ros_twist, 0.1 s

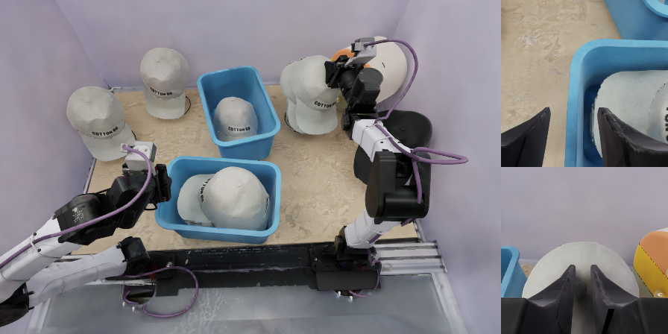R 511 -288 318, 98 18 11, 19 -97 -13, 16. L 181 208 237, 88 -12 -47, -12 -99 2, 46. Camera -171 -28 893, 50 -1 -87, -4 -100 -1

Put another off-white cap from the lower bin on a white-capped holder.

right_twist: {linear: {x: 0.028, y: 0.013, z: -0.041}, angular: {x: 0.00, y: 0.00, z: 0.00}}
right_gripper: {position: 0.000}
left_twist: {linear: {x: 0.000, y: 0.000, z: 0.000}, angular: {x: 0.00, y: 0.00, z: 0.00}}
left_gripper: {position: 0.046}
